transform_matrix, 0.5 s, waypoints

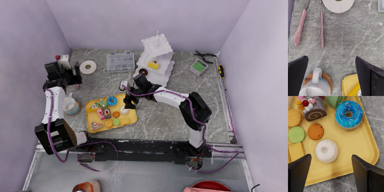R 253 100 90, -4 82 -57, 100 -1 -9, 73. L 348 409 184, 78 8 -62, 11 -99 1, 82. Camera -161 -13 972, 46 1 -89, 4 -100 1
right matrix: 0.084 0.996 -0.041 0.253 0.568 -0.014 0.823 0.100 0.819 -0.092 -0.567 0.090; gripper: 0.073
left matrix: 0.614 0.113 0.781 0.348 0.082 -0.993 0.080 0.409 0.785 0.015 -0.619 0.184; gripper: 0.082

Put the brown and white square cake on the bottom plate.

right matrix: -0.090 0.978 -0.186 0.226 0.458 0.207 0.865 0.159 0.884 -0.008 -0.467 0.092
left matrix: 0.629 0.177 0.757 0.326 0.112 -0.984 0.137 0.423 0.770 -0.001 -0.639 0.193
